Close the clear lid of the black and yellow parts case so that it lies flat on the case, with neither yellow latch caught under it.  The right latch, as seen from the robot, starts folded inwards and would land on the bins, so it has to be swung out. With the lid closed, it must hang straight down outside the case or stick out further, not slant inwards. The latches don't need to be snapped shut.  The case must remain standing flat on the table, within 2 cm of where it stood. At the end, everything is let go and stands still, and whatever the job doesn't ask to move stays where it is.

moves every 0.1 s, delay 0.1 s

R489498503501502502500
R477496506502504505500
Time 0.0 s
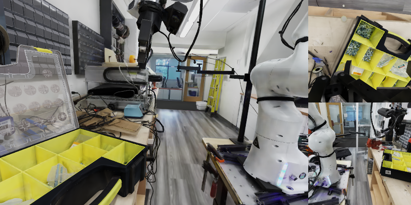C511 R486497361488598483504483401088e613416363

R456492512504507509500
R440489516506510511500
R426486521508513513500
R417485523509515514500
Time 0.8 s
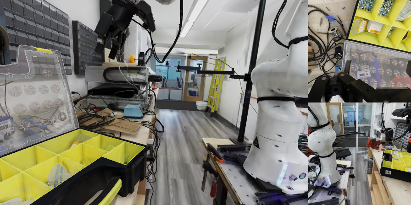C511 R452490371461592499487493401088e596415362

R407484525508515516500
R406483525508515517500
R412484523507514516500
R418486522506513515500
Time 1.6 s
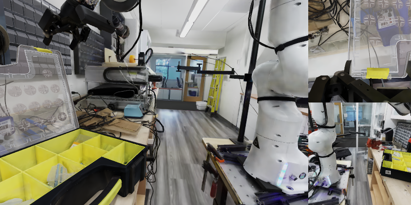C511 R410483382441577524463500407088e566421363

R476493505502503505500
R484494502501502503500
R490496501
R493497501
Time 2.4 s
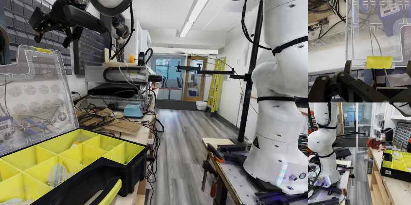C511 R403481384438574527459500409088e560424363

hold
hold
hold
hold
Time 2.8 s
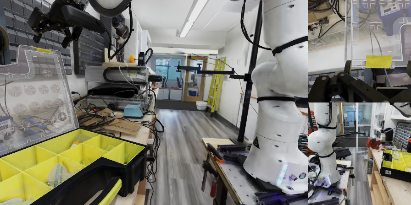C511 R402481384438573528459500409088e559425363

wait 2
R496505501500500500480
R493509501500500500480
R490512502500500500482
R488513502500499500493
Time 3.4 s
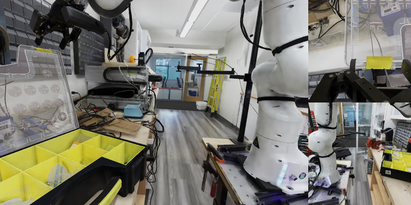C511 R402482384438574528459500409071e558425363

R488511502
R489509501
R491507501
R491507502
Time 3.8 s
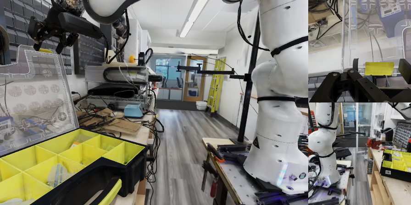C511 R399486384438574527459500409068e555427364

R492506502
R494504502
R496502501
R497501501
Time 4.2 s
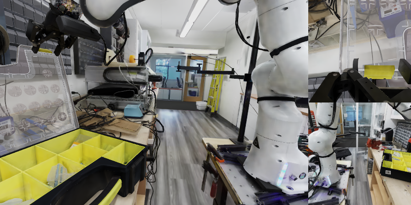C511 R397488385438574527459500409068e554428364

hold
hold
hold
R499500501500500501460
R499500501500500500460
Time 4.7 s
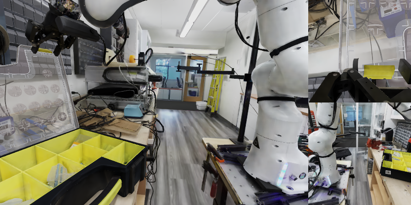C511 R397488385438574527460500409067e553428364

R500500501500500500460
R500500500500500500460
R501500500500500500460
R501500500500500500460
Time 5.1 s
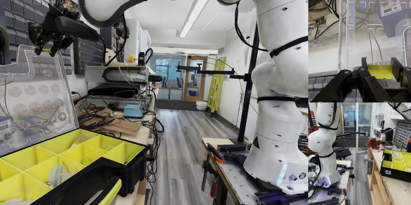C511 R397488385438573527460500409043e553428364

R501500500500500500460
R501500500500500500460
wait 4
R506499498
R512497496500500499490
R522494491499500497490
R533490486498500496490
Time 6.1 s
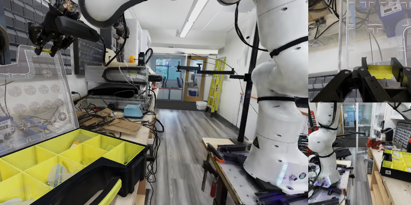C511 R397488385438573527460500409043e554428364

R548488479498500494490
R560486474497500492490
R571487469496500491490
R578489466496500490490
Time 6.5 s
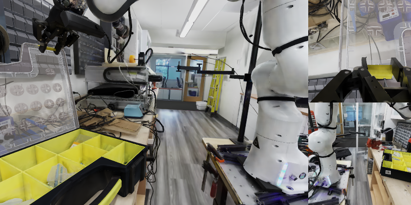C511 R404486381440575527459500409043e560424363

R582494464495500490490
R584498463495500490490
R584504464495500490490
R583509464495500490490
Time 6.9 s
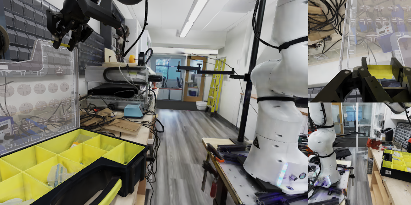C511 R422484373446581524459500409043e574418361

R581515465495500490490
R580519465495500490490
R578525466495500490490
R576529467495500490490
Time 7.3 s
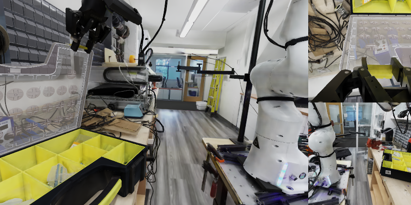C511 R441486365453585522459500409043e589415360

R574534468495500490490
R571538469495500490490
R568543470495500490490
R565546471495500490490
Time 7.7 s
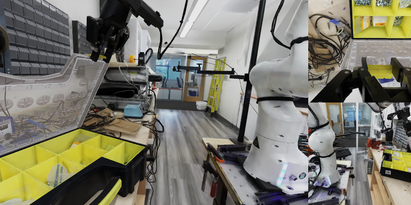C511 R458494357459589519459500409043e601415360

R561550473495500490490
R558553475495500490490
R553556477495500490490
R548558479495500490490
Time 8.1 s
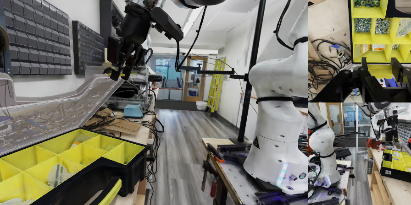C511 R474507350468593515459500409043e608415360

R542559482495500491490
R538559484495500492490
R533560486496500493490
R529561487496500493490
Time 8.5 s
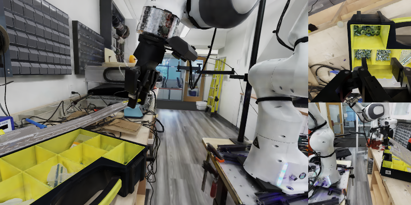C511 R486524345477597511459501409043e608415360

R524559490496500493490
R519558491496500493490
R514552494496500493490
R511548495496500494490
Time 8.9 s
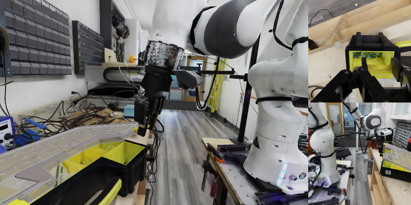C511 R493541342483598508459501409043e601415359

R507541497497500495490
R505535498497500495490
R503528499497500496490
R502523499497500497490
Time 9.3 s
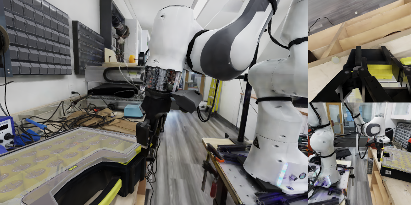C511 R495554341488599506459501409043e590415358

R501517499498500497490
R500513500498500498490
R500507500
R500503500
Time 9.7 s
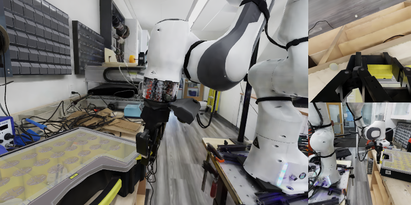C511 R496559341490599505459501409043e585416357

hold
hold
hold
hold
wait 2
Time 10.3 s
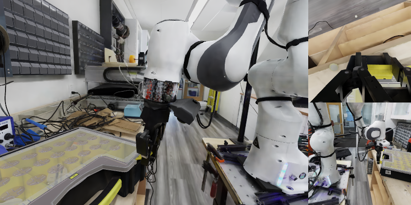C511 R496559341490599505459500409043e584416357

hold
hold
hold
hold
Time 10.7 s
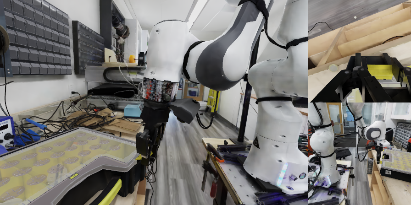C511 R496560341491600504459500409043e584416357

hold
R499502500500500500523
R499502500500500500523
R499501500500500500523
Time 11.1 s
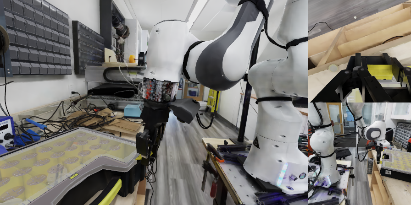C511 R496560341491600504459500409046e584416357

R500501500500500500517
R500497499500499500507
R500495498
R500495499
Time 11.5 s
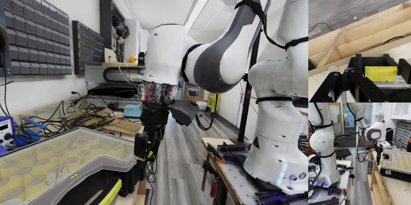C511 R495561341491600503459499409066e582416357

R502495499
R503496500
R503496500
R503497500
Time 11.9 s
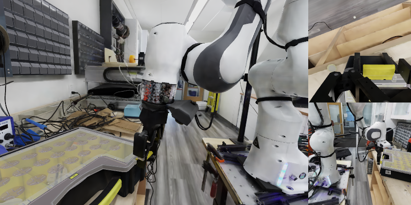C511 R495561341491600503459499409065e583416357

R504498501
R506484500501500499522
R507470500501500499522
R507452498500500500520
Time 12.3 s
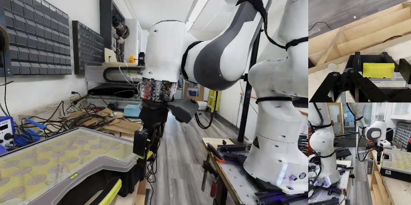C511 R495559341491600504459500409072e585416357

R507438497500500500510
R505450496
R504468497
R503487498
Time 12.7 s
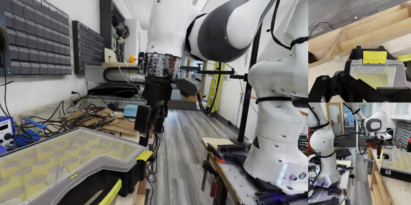C511 R497544341491600504459500409087e598415359

R502499498
R501504498
R501505498
R500504498
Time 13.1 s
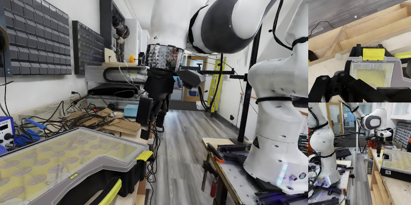C511 R497541340491599504459500409087e602415360

R499504499
R498502500
R498501500
R497500500
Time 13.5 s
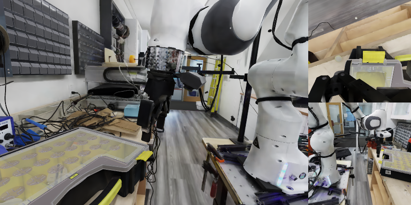C511 R498543340492600504460500408087e601415360

R497499500
R497499499
R497499499
R497499499
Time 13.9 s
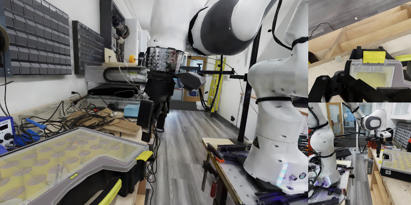C511 R498543340492600504460500409087e601415360

R497499499
R498500500
hold
hold
hold
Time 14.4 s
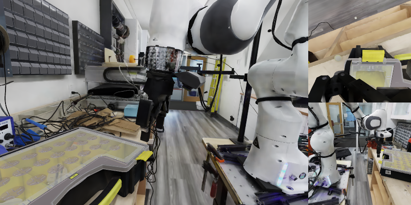C511 R497542340492600504460500409087e601415360

hold
hold
hold
hold
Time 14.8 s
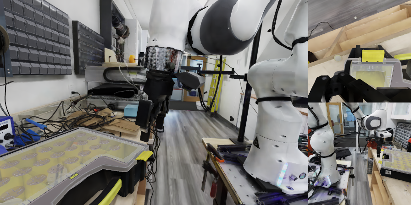C511 R497543340492600504460500409087e600415360

done
